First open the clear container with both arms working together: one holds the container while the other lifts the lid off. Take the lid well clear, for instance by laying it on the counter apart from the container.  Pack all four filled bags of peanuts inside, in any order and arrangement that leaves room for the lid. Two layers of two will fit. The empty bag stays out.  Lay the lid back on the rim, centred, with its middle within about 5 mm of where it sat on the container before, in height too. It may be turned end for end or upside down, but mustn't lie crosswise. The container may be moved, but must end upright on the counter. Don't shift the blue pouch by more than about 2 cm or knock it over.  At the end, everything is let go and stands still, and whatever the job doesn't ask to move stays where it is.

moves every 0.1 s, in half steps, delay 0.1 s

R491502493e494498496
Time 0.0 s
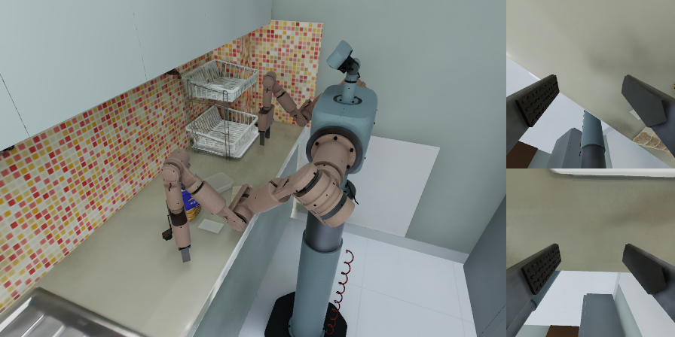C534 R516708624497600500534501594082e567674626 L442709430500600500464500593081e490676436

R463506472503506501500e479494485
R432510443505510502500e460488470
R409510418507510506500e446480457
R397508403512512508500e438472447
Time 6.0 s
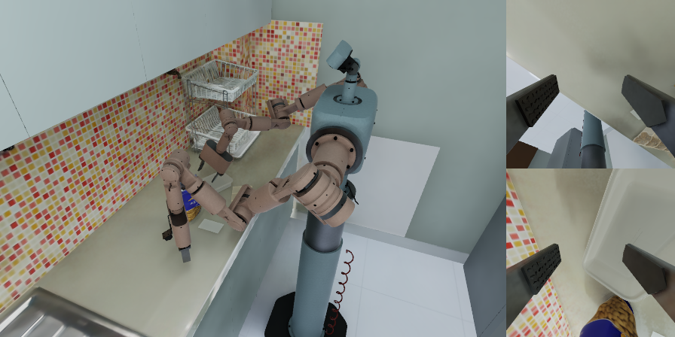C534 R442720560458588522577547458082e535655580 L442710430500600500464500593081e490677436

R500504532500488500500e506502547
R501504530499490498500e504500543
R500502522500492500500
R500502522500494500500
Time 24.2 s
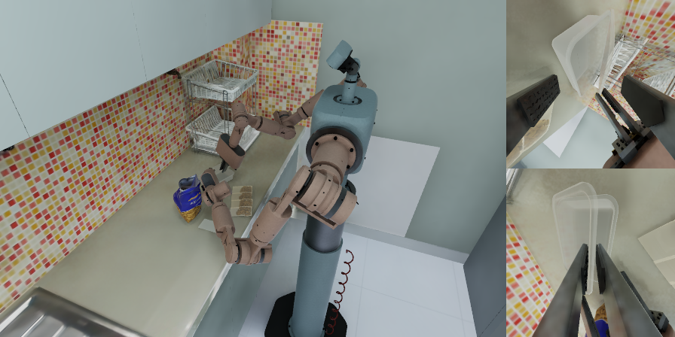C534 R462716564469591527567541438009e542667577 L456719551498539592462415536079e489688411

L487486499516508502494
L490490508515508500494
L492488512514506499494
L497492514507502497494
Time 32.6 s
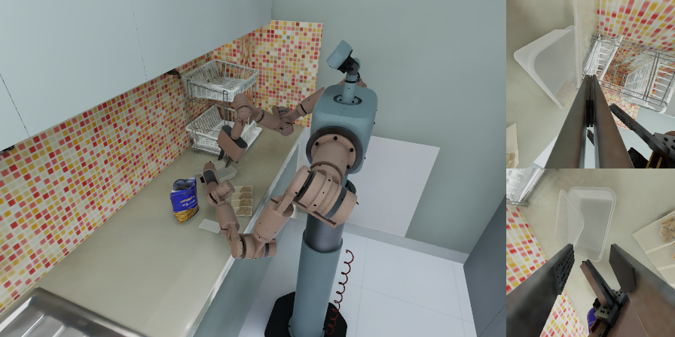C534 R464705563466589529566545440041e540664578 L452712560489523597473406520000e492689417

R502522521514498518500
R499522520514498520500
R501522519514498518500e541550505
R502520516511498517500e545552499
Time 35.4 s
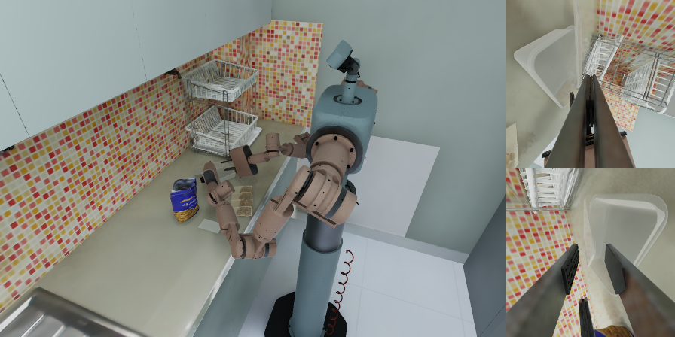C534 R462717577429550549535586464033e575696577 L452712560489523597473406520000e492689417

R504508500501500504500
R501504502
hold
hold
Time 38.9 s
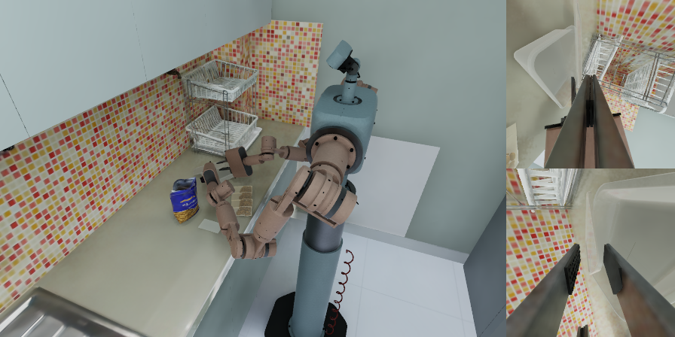C534 R456721582427547550534588465029e578697570 L452712560489523597473406520000e492689417

R494482507500502500495
R495486504498502501495
R496492501500500500495
R498498501500500500495
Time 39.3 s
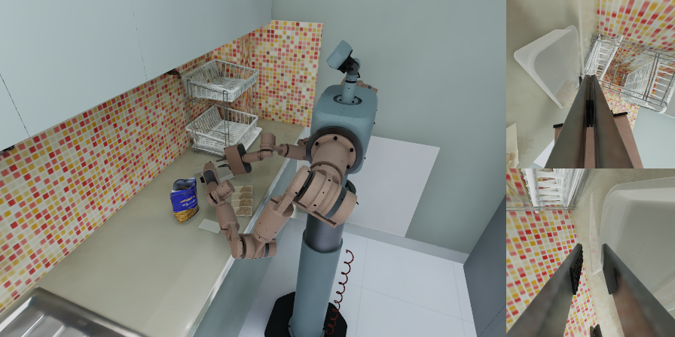C534 R455717583428548550533587465022e576696570 L452712560489523597473406520000e492689417

R500492500500500500495
R500488500500500500495
R500484500500500500495
R500486500500500500495
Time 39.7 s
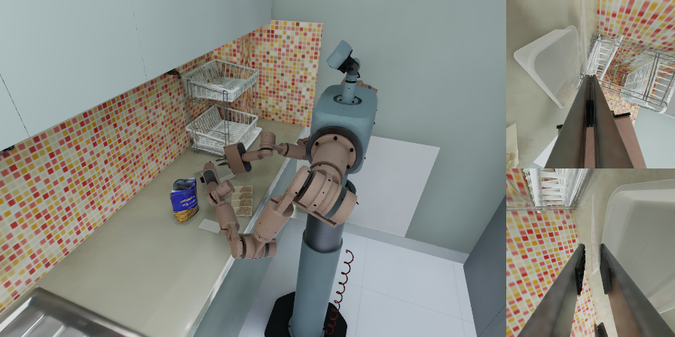C534 R455716583428548550533588465016e576696571 L452712560489523597473406520000e492689417

R500492500500500500495e494498511
R500498500500500500495e494498513
R500498500500500500495
R500500500500500500495
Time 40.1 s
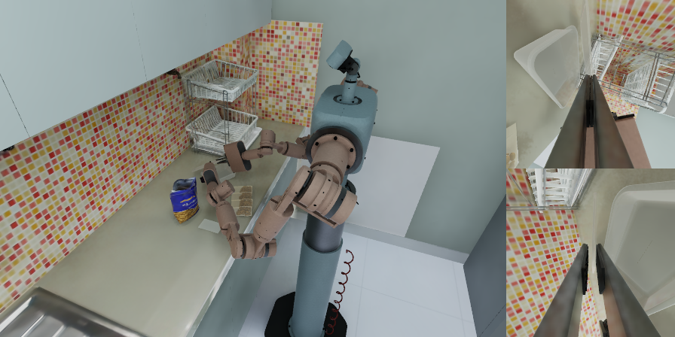C534 R455714583428548550533587465007e575695572 L452712560489523597473406520000e492689417

R500500500500500500495
hold
hold
R503490501497488508500 L499498498495496504540
R507482502495476515505 L500496494490492508540
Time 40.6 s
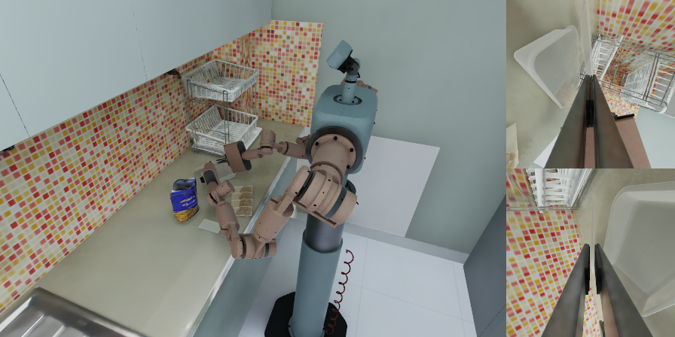C534 R455713583427547549533588465005e576696574 L452712560489524596473406520010e494690417

R512486508497474519500 L502494495488490513520
R514492509497474519500 L500496496487490511500
R517502510498474516500 L500494496488490509500
R517510510497476514500 L500494496490490508500
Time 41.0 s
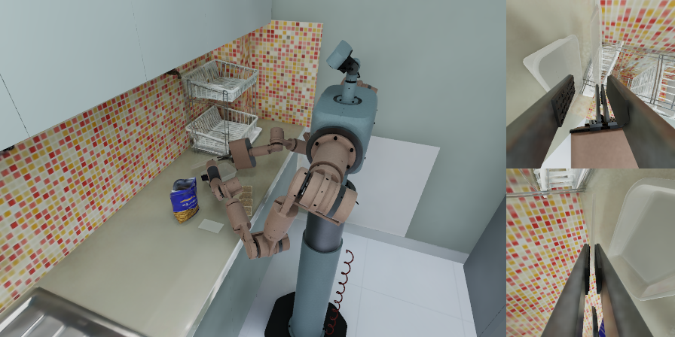C534 R456710583413538532527591467005e586699589 L452711559480531593479406527040e504695422

R512512508497484510500 L503496497494494507500e512506504
R512510508499486509500 Le489500489
R510508504500486511500e546502529
R512512508499486509500e547504520
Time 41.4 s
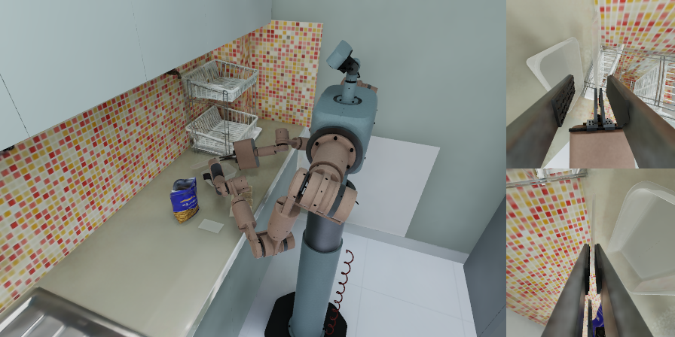C534 R458711584407530520523592469005e596699602 L453710559476534591481406529040e508696424

R510512504498488507500
R509510505498490507500 Le483496490
R508508503498490507500 Le480494487
R509508505498490505500
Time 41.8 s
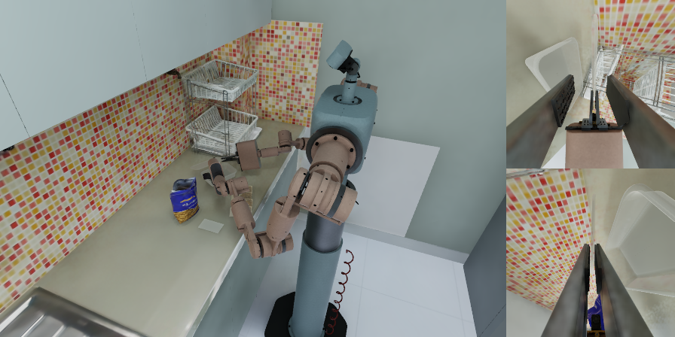C534 R460712584404525512521593470005e602699606 L453710559476533591480406529040e506696423

R507506506500492504500e527502502
R506506504500492504500e525506492
R507508502495494504500
R504506500 Le483494490
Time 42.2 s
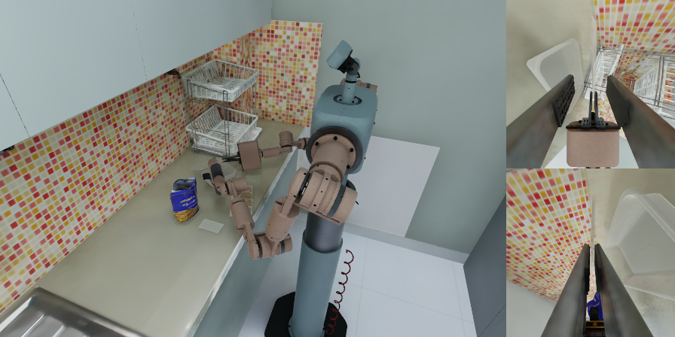C534 R461713585402521504519594470005e607699608 L452710559476534591481406529040e505695422

R503504503501496502500 Le480494488
R503502501500494504500
R503504503500494504500
R503504503500494504500
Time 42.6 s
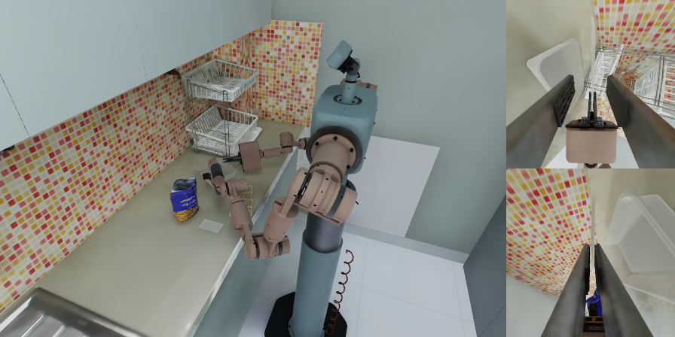C534 R461714585402519501517594470005e609699610 L452710559476534591481406530040e503695421

R505504502499494503500e512500502
R505504502499496503500e511500500
R503504503497496503500
R503504501501494504500 Le486496493
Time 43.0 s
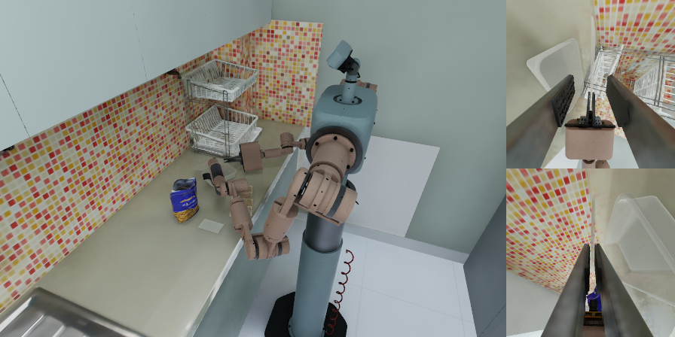C534 R462714585401516497516594469005e611698611 L452710559476534591481406529040e503695421

R505504502500494504500 Le484494491
R505504502500494504500
hold
hold
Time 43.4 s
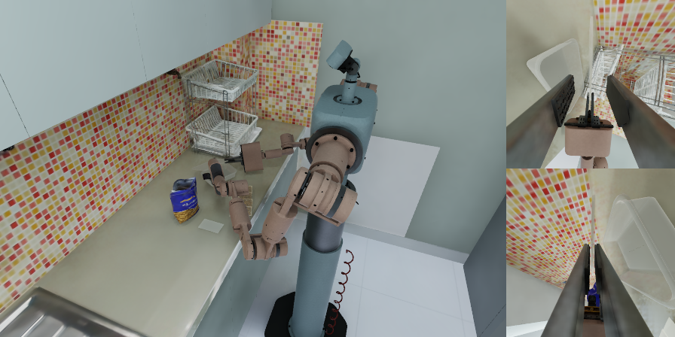C534 R463715585401513493514594471005e612697614 L452710559476534591481406530040e501694420

hold
hold
hold
hold
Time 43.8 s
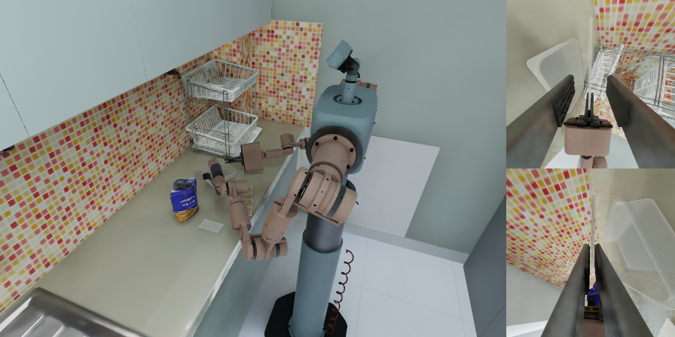C534 R463715585401513492514595471005e612697614 L452710559476534591481406529040e501694420

hold
R502498495 L497502503500500500495
R505496491 L496502506500500500495
R506496489 L498502505500500500489
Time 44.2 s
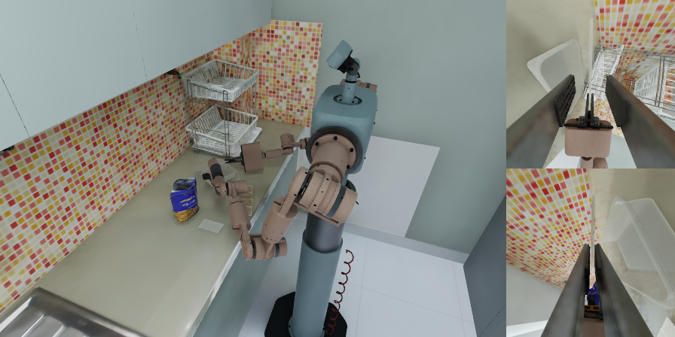C534 R463715585401513492515594471005e612697614 L452710559476534591481406530037e501694420

R505496491 L498500505500500500490
R505496491 L498502505500500500495
R505496491 L498500505
R505498491 L498500505
